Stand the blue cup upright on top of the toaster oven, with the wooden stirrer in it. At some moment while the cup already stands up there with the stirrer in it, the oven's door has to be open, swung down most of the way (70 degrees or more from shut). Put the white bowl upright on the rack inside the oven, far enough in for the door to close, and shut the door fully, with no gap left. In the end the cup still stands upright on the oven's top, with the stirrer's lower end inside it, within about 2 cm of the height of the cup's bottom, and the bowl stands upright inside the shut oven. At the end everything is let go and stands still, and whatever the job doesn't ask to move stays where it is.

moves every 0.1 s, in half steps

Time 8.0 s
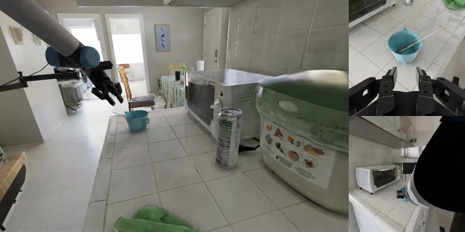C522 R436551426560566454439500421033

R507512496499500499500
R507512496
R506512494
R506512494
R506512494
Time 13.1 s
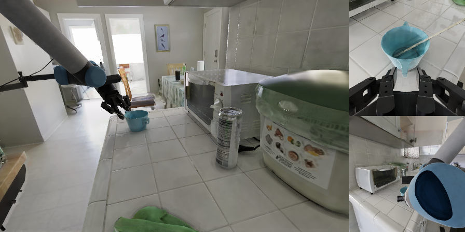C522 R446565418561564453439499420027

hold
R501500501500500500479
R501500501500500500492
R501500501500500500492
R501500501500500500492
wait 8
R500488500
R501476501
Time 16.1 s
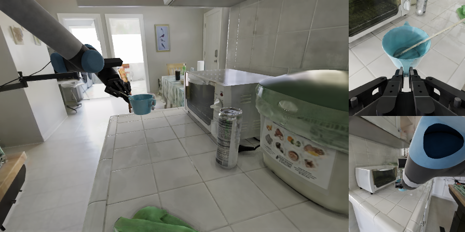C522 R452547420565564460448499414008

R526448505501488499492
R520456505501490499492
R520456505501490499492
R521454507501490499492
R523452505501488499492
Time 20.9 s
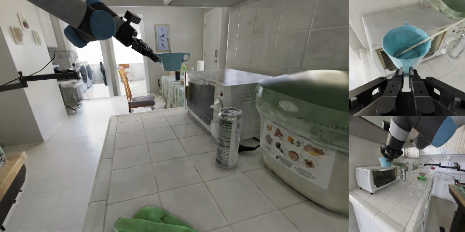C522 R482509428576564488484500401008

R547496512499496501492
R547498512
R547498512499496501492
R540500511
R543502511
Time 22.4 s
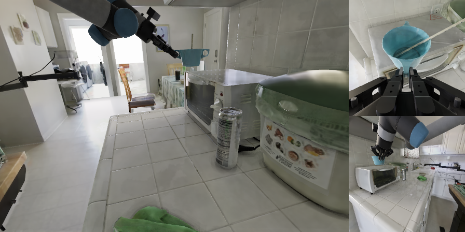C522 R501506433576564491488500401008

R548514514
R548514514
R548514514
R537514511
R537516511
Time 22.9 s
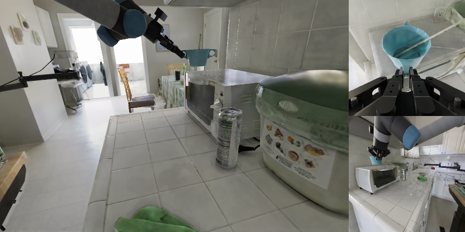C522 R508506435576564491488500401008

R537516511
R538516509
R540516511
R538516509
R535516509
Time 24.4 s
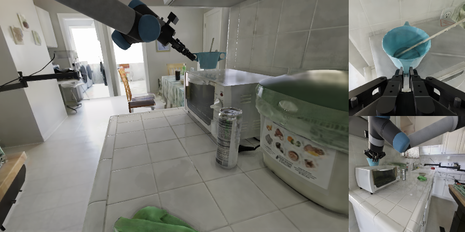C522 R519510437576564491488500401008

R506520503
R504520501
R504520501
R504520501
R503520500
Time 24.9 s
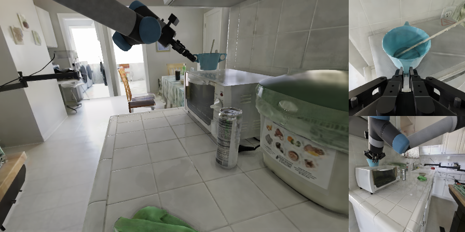C522 R520511438576564491488500401008

R503520500
R501522501
R501522501
R501524501
R501524501
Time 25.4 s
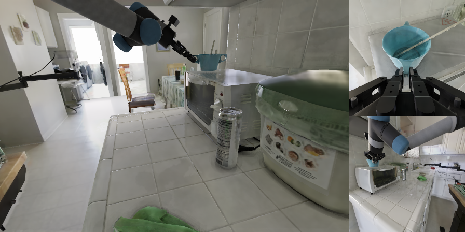C522 R520512438576564491488500401008

R501524501
R501524501
R500522500
R500520500
R500518500
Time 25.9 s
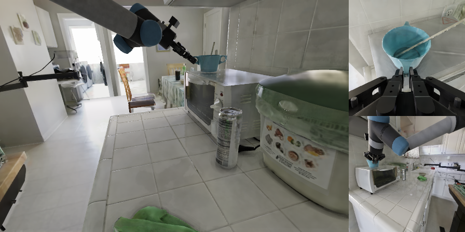C522 R520513438576564491488500401008

R500518500
R500516500
R500516500
R500512500
R500506500
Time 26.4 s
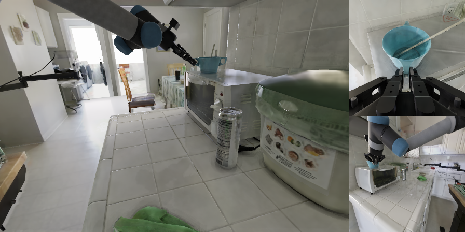C522 R520515438576564491488500401008

R500502500
hold
R499502499500500500524
R499502499500500500524
R499502499500500500524
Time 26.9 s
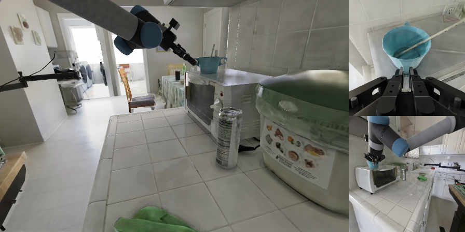C522 R520515438576564491488500401008

R499502499500500500524
R500500500500500500514
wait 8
R492490500
R482484502
R473476502
R467472502
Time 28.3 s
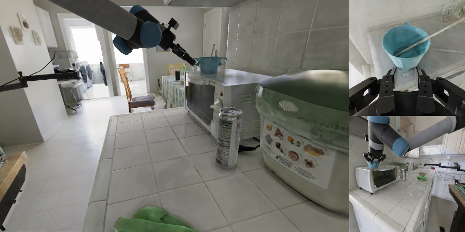C522 R519514438576564490488500401032

R463468498503502500500
R459466493506502500500
R460468489507504501500
R463472481511506500500
R467476474516508501500
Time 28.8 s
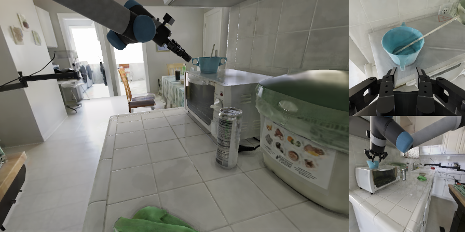C522 R515510437576565491486502401032

R470480471516508501500
R477484466518508501500
R481488462518510501500
R487492465518510501506
R490494468517510500506
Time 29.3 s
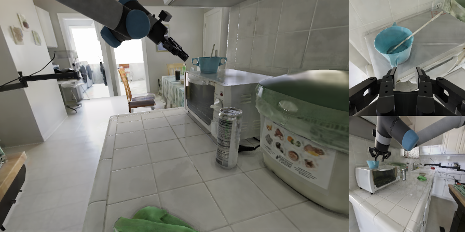C522 R511509432575566493482510402032

R491498472517510500506
R494498475517508500506
R494500475520510500500
R495500476520510500500
R494502475523512500500
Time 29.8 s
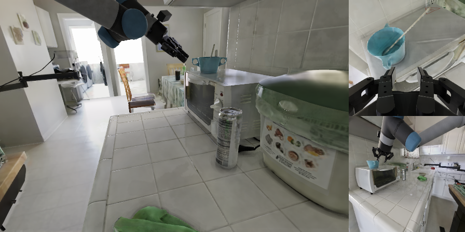C522 R510509428574567496477520405038

R494502475525514500500
R494504475527514501500
R494506475530516501500
R494506475533518501500
R493508473533518501500
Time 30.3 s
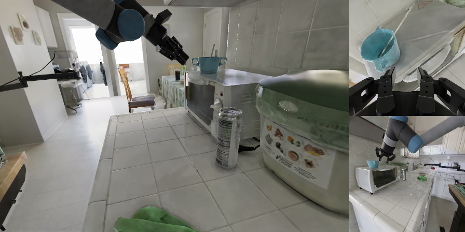C522 R510511425574568499469532411038

R494508472535520501500
R494510472538520501500
R493512470541522501500
R493512470542522502500
R494514469545524502500
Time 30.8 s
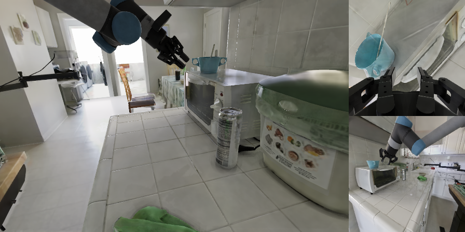C522 R509513421573568505460549422038

R494514469545526502500
R495510476535520501500
R494510477535520501500
R494510477534518500500
R494508480533518501500
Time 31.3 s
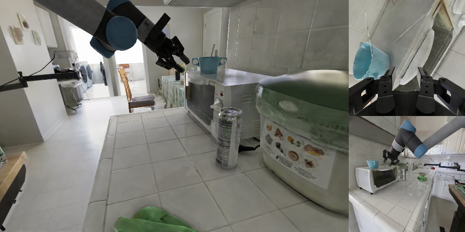C522 R509516417573567510452562438038

R494508480533518501500
R494508480533518501500
R494508480531516500500
R496508482530516501500
R494504486523512500500
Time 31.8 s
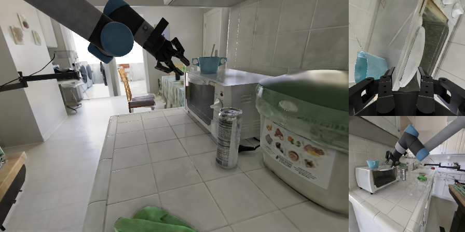C522 R509518414574566514446571454038

R496504487520510500505
R496504487518510501505
R497504489518510501505
R497502489518510501505
R496502490517510500500
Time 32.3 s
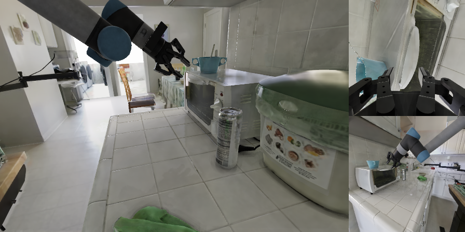C522 R508519413574565516444574464043

R496502490517508500500
R496500490514508500500
R497500492514508500500
R497500492511506500500
R496500493511506500500
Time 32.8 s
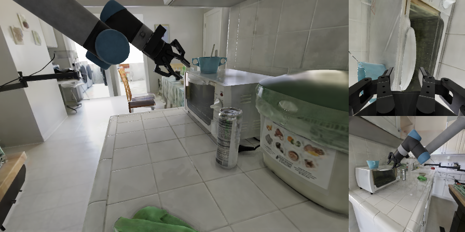C522 R508520412575564518442576471043

R496500493511506500500
R496502493511506500500
R496502493513506501500
R497502492513508501500
R497502492513508501500
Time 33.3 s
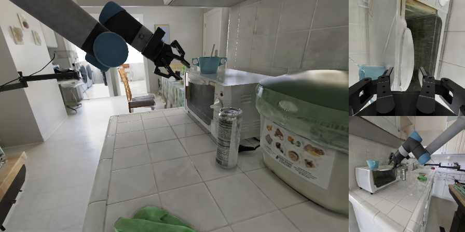C522 R508521411575563519441578478043

R497502492513508501500
R496502493511506500500
R497500494508504500500
R496500496
R497500497
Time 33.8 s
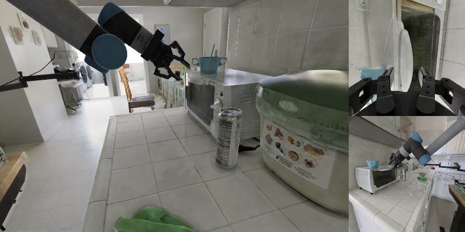C522 R508521410576562520440579483043

hold
hold
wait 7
R506504503
R513510504
R517514505
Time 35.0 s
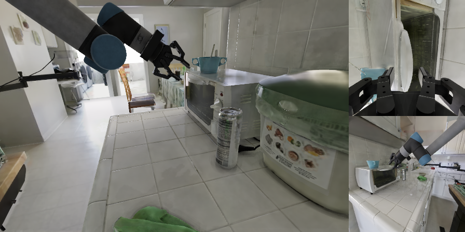C522 R508521410576562521440579484043

R521518507
R521518507
R521518507
R520518505
R516516504
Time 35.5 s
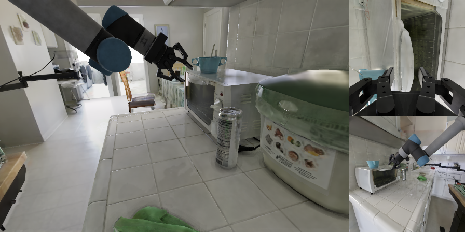C522 R511523411576562521441579484043

R516516504
R514516503
R513516504
R513514504
R513514504
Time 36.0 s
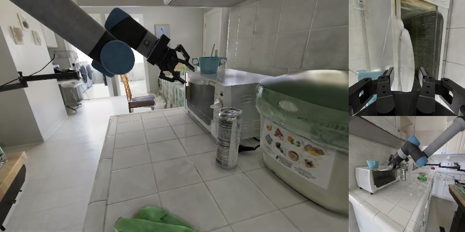C522 R513524411576562521441579484043

R511514503
R511514503
R511512503
R509512503
R509512503
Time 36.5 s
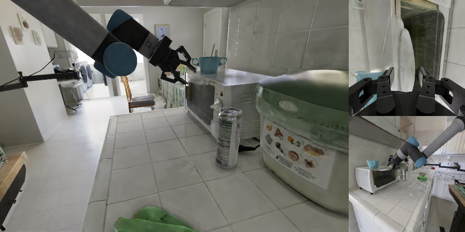C522 R514525412576562521441579484043

R509512503
R509512503
R509512503
R509512503
R509512503
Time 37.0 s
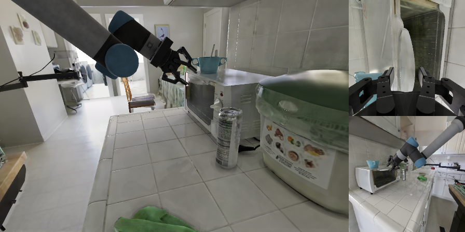C522 R515526412576562521441579484043

R509512503
R509510503
R507510501500498500460
R506508503500498500460
R504508501500500500460
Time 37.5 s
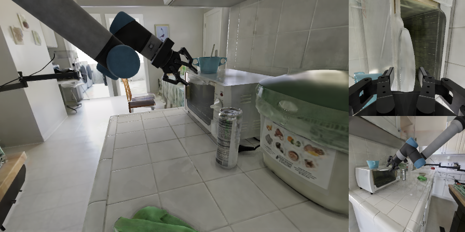C522 R515526412576561521441579484043

R504508501
R504508501500500500470
R501506501500500500475
R503504500500500500475
R501504499500500500475
R501504499
R501504499
R501504499
R501504499
R501504499
R501504499
R501504499
R501504499
R501504499
R501504499
R501504499
R501504499
R501504499
R501504499
R501504499
R501504499
R503504500
R490506496500500497490
R480508492501500493490
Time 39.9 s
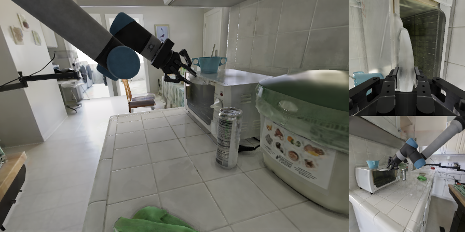C522 R515527412576561521441579484024

R469510489503500489490
R469510489503500489490
R464514488501502487490
R462516488501502487490
R457516486503502486490
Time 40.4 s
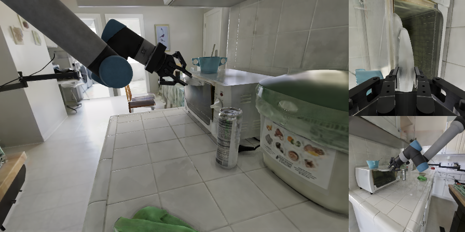C522 R511528411580556522446583485024

R463516489503500489490
R462518488503500489519
R462518488503500489519
R457520486503500489519
R459520488501500490519
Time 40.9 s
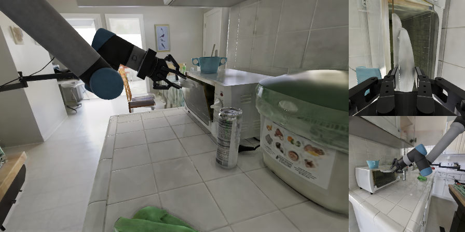C522 R505529409584550523452587487036

R459524488501500493519
R459528491500500494505
R460532492500500497505
R460534492500500497505
R460536492
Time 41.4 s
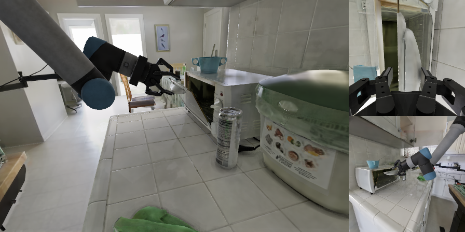C522 R499533407585547523455588487048

R462534493
R463536492
R465538493
R465540493
R466542495
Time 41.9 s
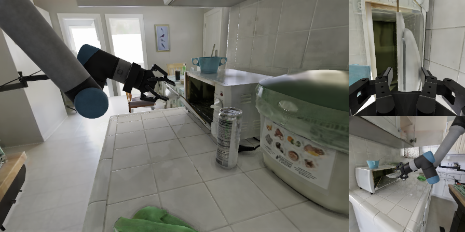C522 R494538406585546523455589487048

R466544495
R466544495
R472538495
R474540495
R476542496
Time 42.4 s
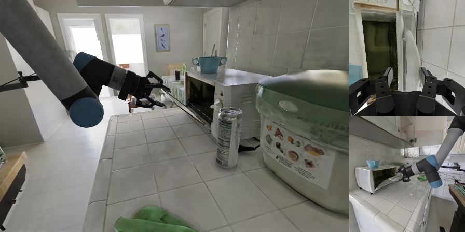C522 R490543405585546523455589487048

R477544497
R477548497
R477550497
R477550497
R480542497
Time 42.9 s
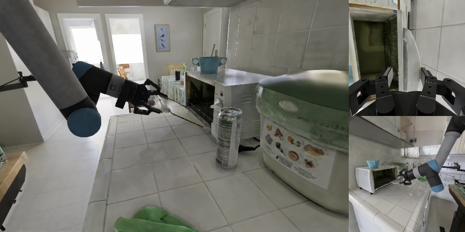C522 R488550404585546523455589487048

R483544497
R486544497
R487548499
R487548499
R489548500
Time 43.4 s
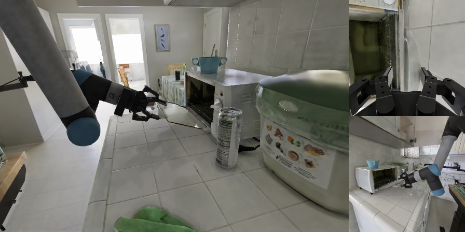C522 R486556404585546523455589487048

R489544500
R492538500
R489532500
R487528499
R487526499
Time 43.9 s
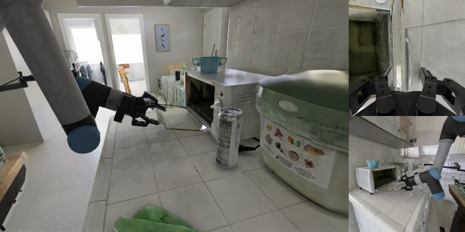C522 R485561403585547523455588487048

R484526499
R484524499
R486522500
R484516499
R484512499
